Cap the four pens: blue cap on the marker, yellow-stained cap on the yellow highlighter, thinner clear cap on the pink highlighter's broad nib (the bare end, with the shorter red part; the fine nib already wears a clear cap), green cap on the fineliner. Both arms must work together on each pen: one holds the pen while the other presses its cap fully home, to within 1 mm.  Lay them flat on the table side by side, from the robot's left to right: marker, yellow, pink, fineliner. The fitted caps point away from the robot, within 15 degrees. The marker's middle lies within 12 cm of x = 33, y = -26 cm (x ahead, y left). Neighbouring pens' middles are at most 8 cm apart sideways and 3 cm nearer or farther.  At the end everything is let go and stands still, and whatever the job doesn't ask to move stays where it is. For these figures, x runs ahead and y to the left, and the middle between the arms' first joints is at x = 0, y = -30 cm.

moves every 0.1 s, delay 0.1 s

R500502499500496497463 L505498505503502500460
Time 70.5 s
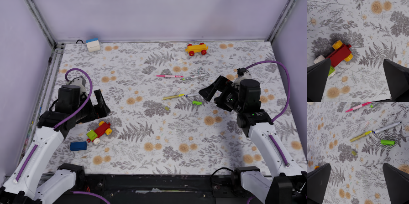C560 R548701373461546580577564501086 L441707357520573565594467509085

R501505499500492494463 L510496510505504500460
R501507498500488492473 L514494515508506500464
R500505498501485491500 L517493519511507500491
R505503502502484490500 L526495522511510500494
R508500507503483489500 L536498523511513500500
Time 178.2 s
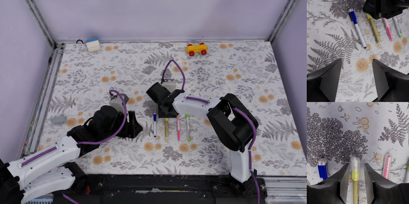C560 R509740371501587549600498500025 L477717346555559559583459462049

R510463488489504498500
R503455484488504500500
R496452478486504501500
R496460475486504501500
R495465476487504502525
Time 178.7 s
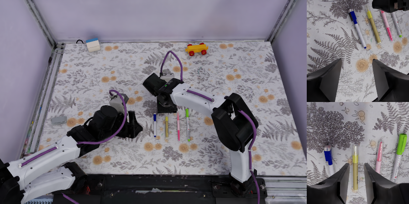C560 R508728370505591541600495500025 L477717346555559559583459462049

R494474477488503502525
R493480479489503502518
R492484483491503502500
R494489485491503501500
R496494486492503501500
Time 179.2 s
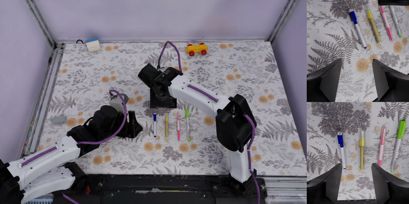C560 R504717367503593536600498498050 L477717346555559559583460462049

R496495489493502501500
R496495490494502502500
R494494493495502502500
R493494494495502503500
R493494494495502503500
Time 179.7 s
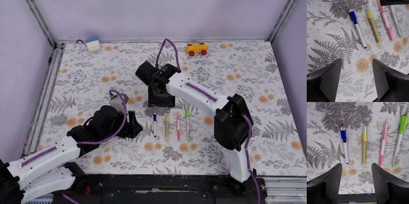C560 R503714366503594533600498498050 L477717346555559559583460462049

R495497493495502502500
R497499492495502502500
R498500492496502502500
R499501492496502502500
R499501493496502502500
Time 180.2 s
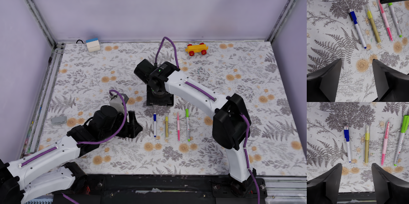C560 R501712366502595532600499498050 L477717346555559559583460462049

R499501493496502502500
R499500494496502501500
R500500495
R500500498
hold
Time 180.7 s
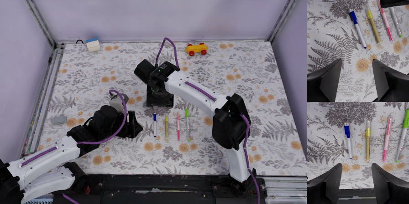C560 R501713364501596529600500496050 L477717346555559559583460462049

hold
hold
hold
hold
hold
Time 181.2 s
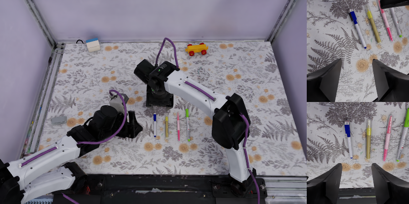C560 R501713364501596528600500495050 L477717346555559559583460462049

hold
hold
hold
hold
hold
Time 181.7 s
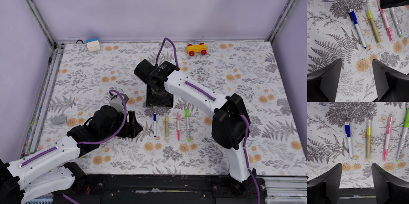C560 R501713364501596528600500495050 L477717346555559559583460462049

hold
hold
hold
hold
hold
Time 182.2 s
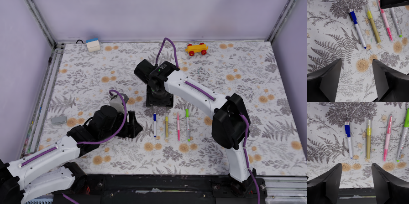C560 R501713364501596528600500495050 L477717346555559559583460462049

done
